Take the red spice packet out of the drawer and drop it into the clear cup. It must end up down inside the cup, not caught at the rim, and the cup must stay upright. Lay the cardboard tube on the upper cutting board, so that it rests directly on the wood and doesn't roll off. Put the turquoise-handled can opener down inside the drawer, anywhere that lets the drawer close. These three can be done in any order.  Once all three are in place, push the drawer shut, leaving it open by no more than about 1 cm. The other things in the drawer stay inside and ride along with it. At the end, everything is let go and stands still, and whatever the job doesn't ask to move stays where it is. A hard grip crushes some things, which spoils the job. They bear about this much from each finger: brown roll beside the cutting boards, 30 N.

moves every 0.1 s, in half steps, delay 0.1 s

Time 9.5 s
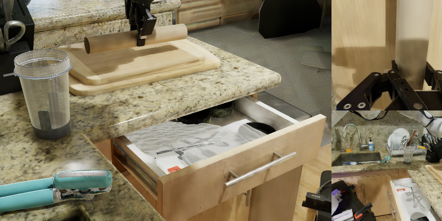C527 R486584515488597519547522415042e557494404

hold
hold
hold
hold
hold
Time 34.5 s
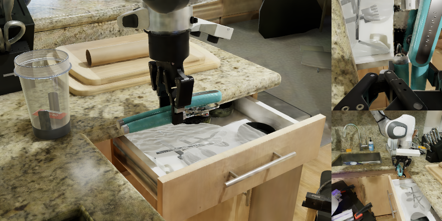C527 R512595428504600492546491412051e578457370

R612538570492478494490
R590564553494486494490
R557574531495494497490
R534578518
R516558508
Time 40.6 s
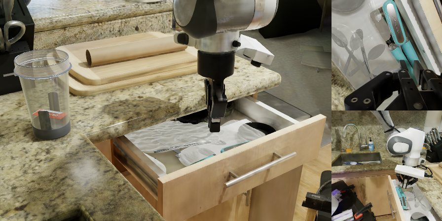C527 R533609442502600493501493400013e575461376

R525466459508588498492
R524468461507580500500
R523470462507572500500
R521474466507558500500
R518478466504548501500
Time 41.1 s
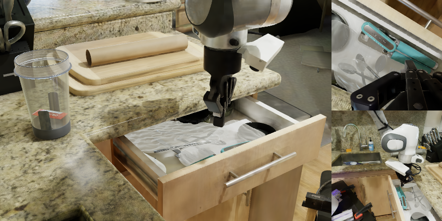C527 R535605439500600498452499412000e580457372

R516482470503536502500
R516484472502526501500
R514488476500516500500
R513490477500510500500
R512492479
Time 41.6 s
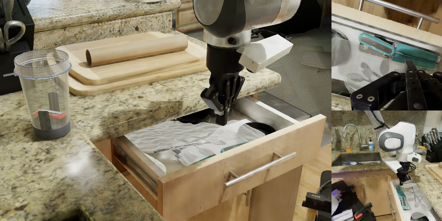C527 R536603437500600500436500423000e584455371

R512492479
R512492479
R509492479
R506492484
R503496492
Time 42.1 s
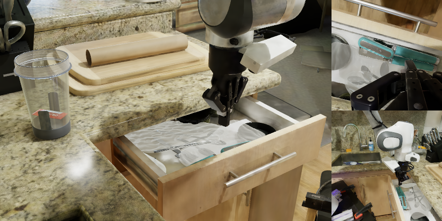C527 R537603435500600500435501424000e586455370

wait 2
R499502504
R499502504
R499502504
R499502504
R499502504
R499502504
R499502504
R499502504
R499502504
R499502504
R499502504
R499502504
R499502504
hold
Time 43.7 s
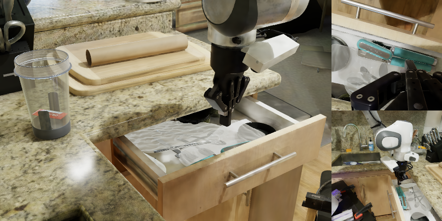C527 R537602434500600500434500425000e587454370

hold
hold
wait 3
R506502487499504502500
R513506477497506501500
R536514447497516498500
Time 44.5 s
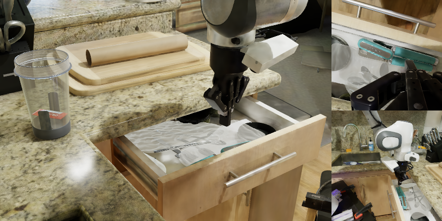C527 R537602435500600500434500425000e587454370

R553522417495526497500
R568528391494532498500
R572528375494536501500
R562542385495532504500
R551556399497526508500
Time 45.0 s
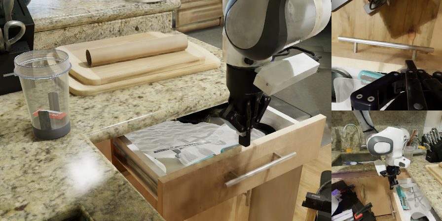C527 R547609423506600499423503436000e588454369

R531570429499518509500
R517584456503508507500
R514586483505500503500
R516588501507498500500
R508572517
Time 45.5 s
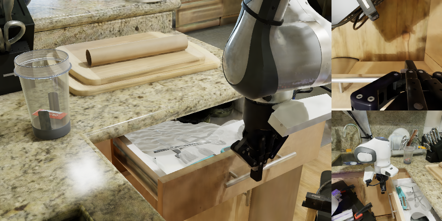C527 R551621411499600499417499445000e580457369

R496554531
R487532537
R482516538
R479506539
R479502539503498502500
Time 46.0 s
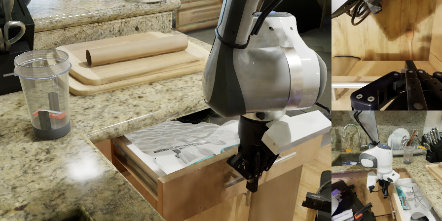C527 R549629415500600501417500445000e570463376

R469502554508498506500
R453502574515498510500
R439502599520498516500
R428502615524498518500
R423504622524500518500e496542582
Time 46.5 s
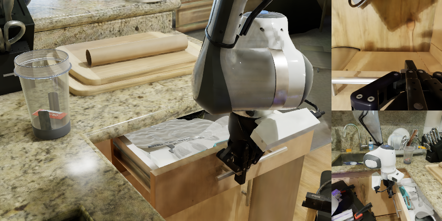C527 R544629424496600507417500444000e568466380

R421504625527500518500
R422504624527500518500
R424504620527500518500
R428504615525500517500
R430504612523498516500
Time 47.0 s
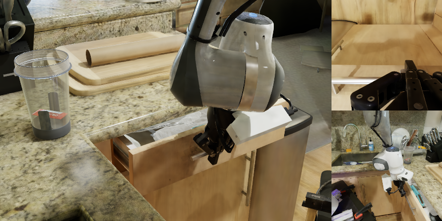C527 R531630442486597521417500444000e569473394

R435504604522498514500
R441504595521498512500
R451502580519500511500
R457500568516500508500
R467498553512500508500
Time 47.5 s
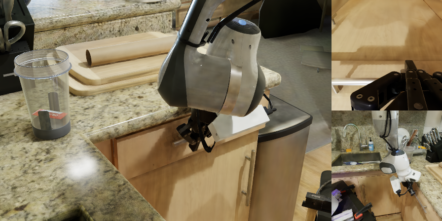C527 R522631457479593531417500444000e570481405

R475496541510498507500
R483494532508498506500
R489492524507500504500e503506507
R491492521e499502502
R493490517
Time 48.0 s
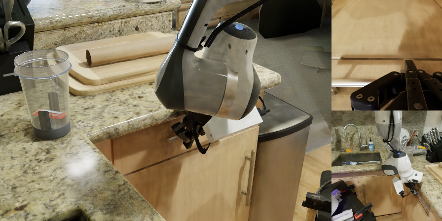C527 R519632461476591534417499444000e570484408

R502484504
R510480492
R532466459
R553454427501500498500
R570436403495500497540
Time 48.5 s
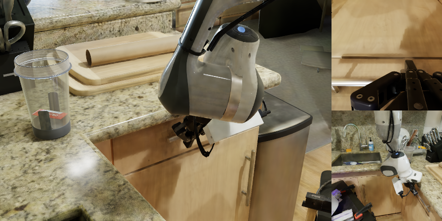C527 R519631460476590536417500444000e571483408

R581420390490498493540
R578414398490498493540
R574416408490500493540
R566436424490500493540
R556452439490500493540
